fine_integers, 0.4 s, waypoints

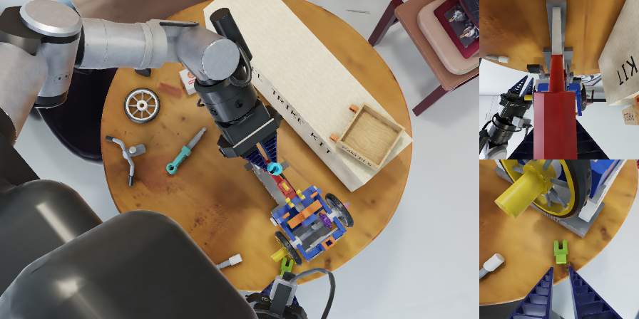R 196 -129 30, 57 34 -75, 51 -86 0, 24. L 326 56 166, -7 -66 -75, 100 -10 0, 13. Camera 166 -33 1312, 11 12 -99, 74 -67 0
19645,-12855,2992,-26793,-7315,-10097,2378,32564,5641,16588,18964,17163,-7234,1291

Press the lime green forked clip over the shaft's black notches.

20783,-12345,1630,-26791,-7300,-10110,2350,32553,5652,16563,18975,17163,-7218,0
